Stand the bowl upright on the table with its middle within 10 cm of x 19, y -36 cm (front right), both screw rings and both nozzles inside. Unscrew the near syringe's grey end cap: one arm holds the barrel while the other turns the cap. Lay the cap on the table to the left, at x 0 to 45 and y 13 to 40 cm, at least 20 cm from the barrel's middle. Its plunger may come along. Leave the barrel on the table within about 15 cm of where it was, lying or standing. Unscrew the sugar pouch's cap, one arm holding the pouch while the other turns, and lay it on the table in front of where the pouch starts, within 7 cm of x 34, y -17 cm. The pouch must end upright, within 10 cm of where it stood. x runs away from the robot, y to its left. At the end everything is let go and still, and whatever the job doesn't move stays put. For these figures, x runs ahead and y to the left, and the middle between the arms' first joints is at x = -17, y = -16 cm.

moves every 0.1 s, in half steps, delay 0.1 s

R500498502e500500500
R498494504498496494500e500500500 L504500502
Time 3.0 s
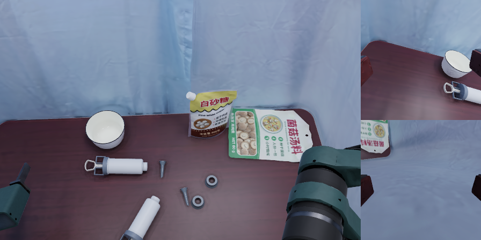C559 R600608325494562578497422562086e544601282 L401680319497537593594469516086e415700196

R496490508497492486500e502502502 L504500502
R493488514495488482500e502504504
R491484520493484478500e504502504
R487480523491480472500e504504504
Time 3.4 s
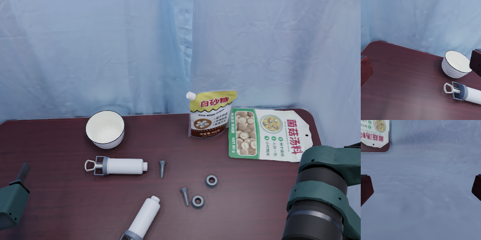C559 R599605328496565576481425563086e544601283 L400680319497537593594469516086e415700196

R482480529490476465500e504506506
R476482535488472463500e504506506
R470484539486468461500e506506506
R464488540484464459500e506506508
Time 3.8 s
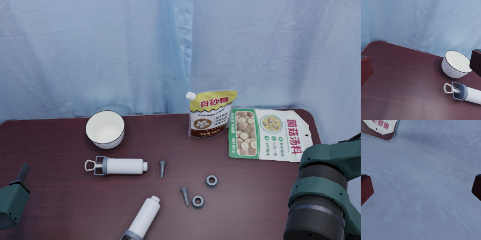C559 R594601334499571570452438562086e545602284 L400680319497537593594469516086e415700196

R456494544482458457500e506508508
R449502547480454455500e508510508
R444512547478452455500e507510510
R438522547474448457500e507510510
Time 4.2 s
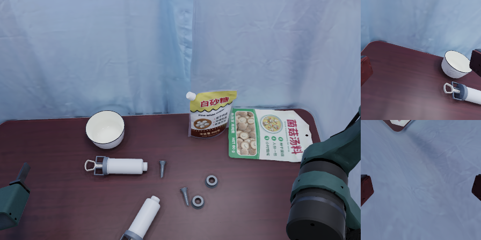C559 R582600345504581559413473542086e546604286 L400680319497537593594469516086e415700196

R432534543470444456500e507508510
R430546538470442458500e508510508
R428556532468440460500e507512510
R427566522464438462500e509512511
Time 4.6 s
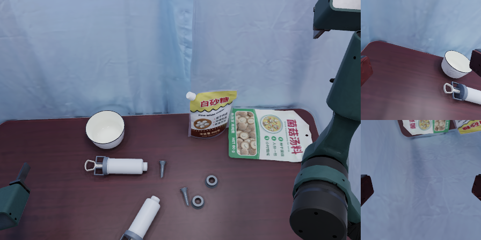C559 R567610354509590542401510500086e548607288 L400680319497537593594469516086e415700196

R429578512462438464500e507512510
R432586503460438468500e508512508
R436590489457436472500e508512508
R443592479455438474500e508512508
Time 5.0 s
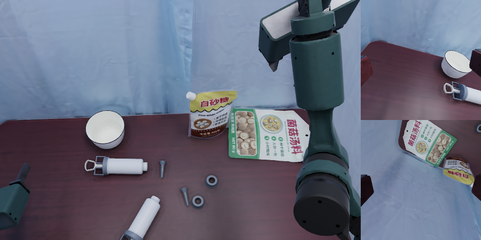C559 R551628355518597519419525447086e550609290 L400680319497537593594469516086e415700196

R450594469455440476500e510512509
R458592458455440478500e508514508
R467590448453444480500e508514508
R475586443453446484500e508510508
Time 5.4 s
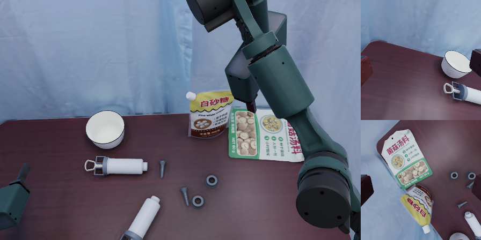C559 R541648347532595496456511411086e551612292 L400680319497537593594469516086e415700196

R483578439455450486500e506512506
R491570435455454488500e508510506
R497562436456458490500e508508508
R501554438460462490500e508508508
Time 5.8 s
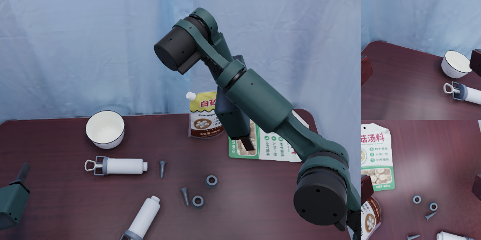C559 R538663334543588479488483402086e552614293 L400680319497537593594469516086e415700196

R505546440462466490500e511504511
R509538444466470492500e519504519
R509528450470474492500e519516519
R504522454472476497500e508516506
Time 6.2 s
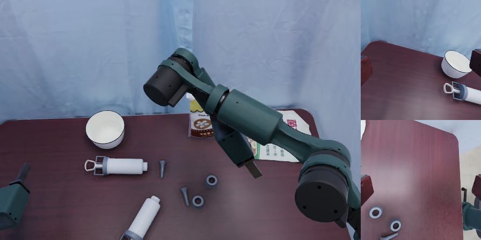C559 R540673322555578468509457410086e554615294 L400680319497537593594469516086e415700196

R508518464478484497500e506506504
R507512476486488497500e504502502
R505506488492494498500e502502502
R502502496e500502500
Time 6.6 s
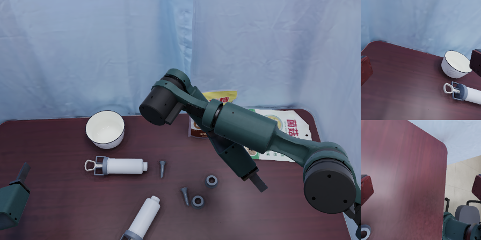C559 R541676315560571464518444419086e554617295 L400680319497537593594469516086e415700196

hold
hold
hold
hold
R476508499503492510485 L524500499491508486484
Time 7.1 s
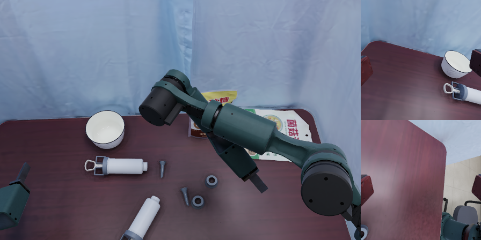C559 R541676315560571464518444419086e554616295 L400680319497537593594469516086e413700199

R454516496505484520485 L546502498483518471484
R428526494504476532495 L564496499478526463494
R406534493506470540500 L578496498472530455500
R398536491508468544500e493436484 L580494498472532453500
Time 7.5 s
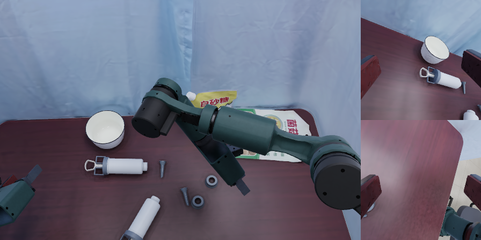C559 R526683313547585476544454423072e555609295 L415680319526549583582443508071e403701210

R396536491508466546500e493434484 L578494498472532453500
R398536493508468544500 L578494498472532453500
R396536491508468544500 L578496498472532453500
R396536489508468544500e500476492 L578494496472532453500
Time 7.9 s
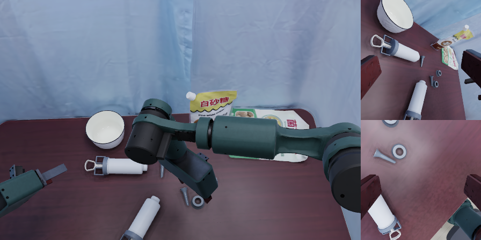C559 R505690312523597489571476434072e555601293 L430681318559550563561421505071e391699222

R396538489508466544500e496480492 L578494496472532453500
R412552491506472536500 L562494497476524461500
R426566492504478530500 L548494498481518471500
R456560492501488516500e480524491 L524496499493510486500
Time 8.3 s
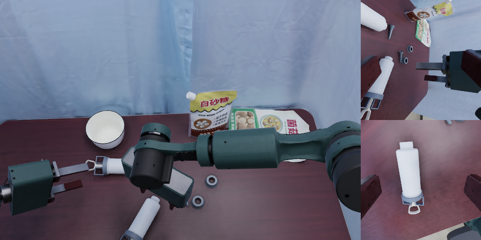C559 R484700310493600496588504452072e554600293 L445680317584537540536407512071e390697229

R484548495500496504500e477516485 L504498500
R494524500
R500506500
hold
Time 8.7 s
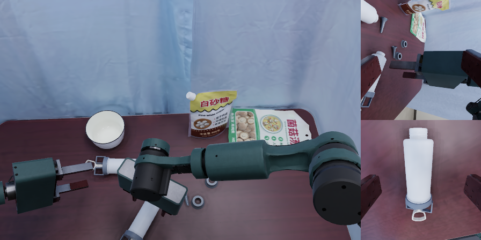C559 R480708309488599496589509456072e551605291 L447680317586535537532406513071e390697231

hold
hold
R494524502500500502491
R490548501502500502491
R492554500
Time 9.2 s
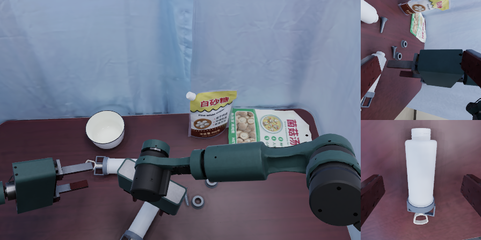C559 R479711309487599496589510456065e551607291 L447680317586535537532406513071e390697231

R492550500
R494548498
R494546496
R494542496
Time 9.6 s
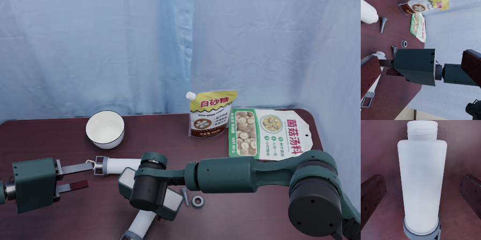C559 R477722309487599497589510456063e548616289 L447680317586535537532406513071e390697231

R496540498
R498524498498500500460
R498506498498500500460
R500500500500500500460e494494494
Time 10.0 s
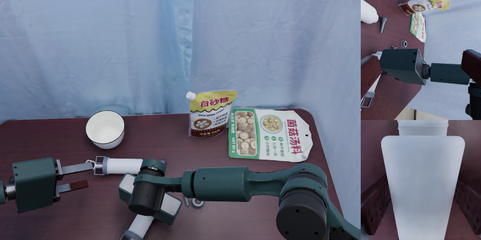C559 R476728309487599496589510456043e547623288 L447680317586535537532406513071e390697231

R500500500500500500460e494492494
R500500500500500500460
R500500500500500500460
R500500500
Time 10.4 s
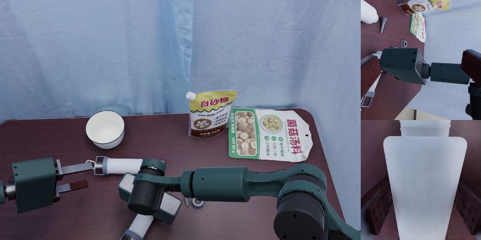C559 R476728309487599496589510456043e546622287 L447680317586535537532406513071e390697231

hold
hold
R502474500 L502502498520508507500
R502448502500504500490 L504504496541516512500
R509434511498520504490 L504508494561524519500
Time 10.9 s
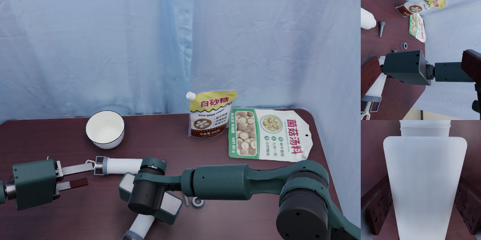C559 R477723309488599496589509455043e548616289 L448679317587533537537407494071e390697230

R519428515496534506490 L504510492579532526500
R525442519496542506490 L505510490583532526500
R527460521496546508490 L507512490583532526500
R529466520496546508490 L507512490585532526500
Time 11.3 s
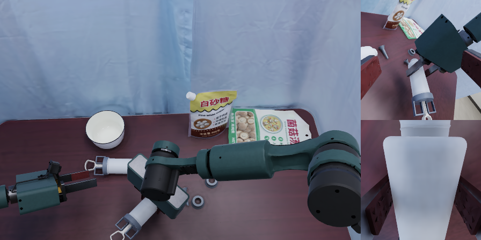C559 R482712312482598497569511429043e553601292 L449682315589528535545442431071e388697227

R527464519494548508490 L507510490585530526500
R527464521493548510490 L507512490585530524500
R529466522495546510490 L507514490587530524500
R527468519496542506490 L509514488585528524500
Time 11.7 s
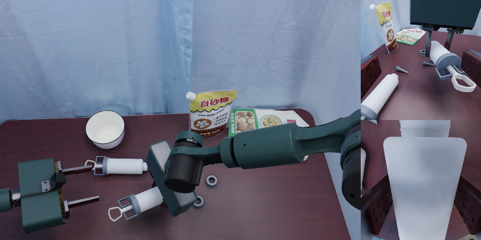C559 R487705315475597499542510410043e558591292 L450684313592525531532502405071e387697225

R523472517496538506490 L509514488585528522500
R511486511498520504490 L509514488587528520500
R504496504 L509514486589526521500
L513514489577524518500
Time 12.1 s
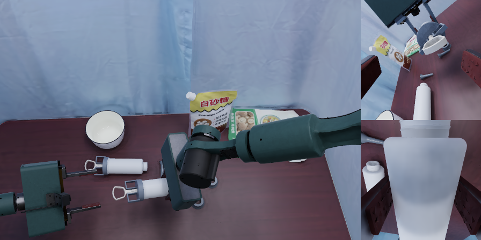C559 R490700318472596503522509403043e561583290 L452688311594522527502575433071e388698224

L516514493565522515500
L530512500542514510500
L542512506518506503500
L524506505508502500500
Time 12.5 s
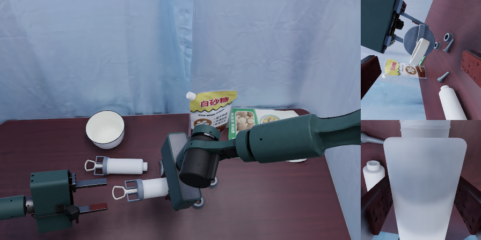C559 R490700318472596503521509403043e561583290 L457690310595521523489591460071e390698223

L504500502
hold
hold
L524506505
L548508510
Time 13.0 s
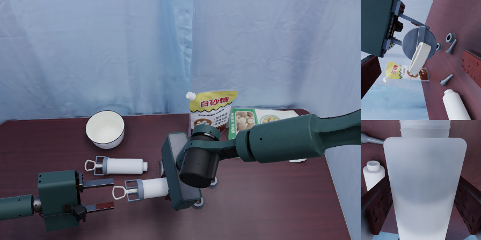C559 R490700318472596503521509403043e561583290 L461692311595522524488592462071e394699224

L556508511
L555510513
L549510513
L545510512
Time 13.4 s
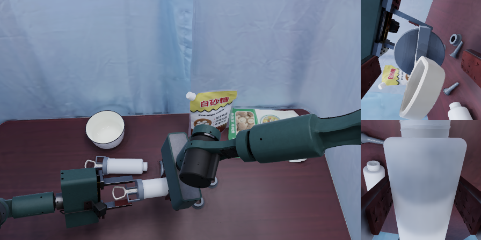C559 R490700318472596503521509403043e561583290 L472694313595521523489592462071e400700226

L526506505500500502460
L506500500500500502460
L502500500500500500460
L500500500500500500460
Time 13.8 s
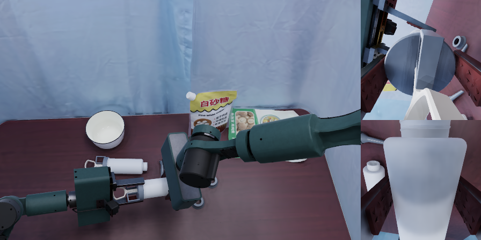C559 R490700318472596503521509403043e561583290 L477694314595521523489592462051e403701227

L500500500500500500460
L500500500500500500460
L500500500478494495490
L500500500456490490490
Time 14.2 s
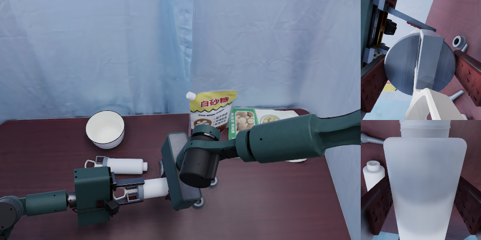C559 R490700318472596503521509403043e561583290 L476694314595521523490591459051e403701227

L498500500439486485490
L500500500425484482490
L500500502421482482490
L500500502421482480490
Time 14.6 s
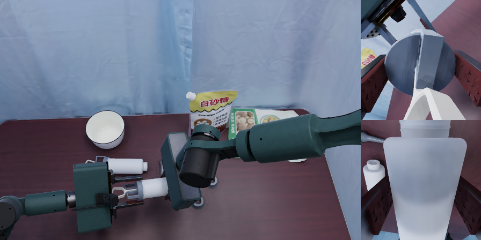C559 R490700318472596503522509403043e561583290 L476694314595521523506558419051e406701227

L500500500423482480490
L500498500423482482490
L498498500421482482490
L496500500421482480490
